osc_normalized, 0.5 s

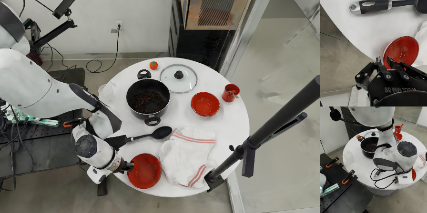R 386 -385 67, 20 -3 -98, 97 -11 21, 30. Camera 500 -614 939, 10 52 -85, 98 -18 0

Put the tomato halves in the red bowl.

[0.057, 0.252, 0.198, -0.023, 0.023, 0.286, -0.60]
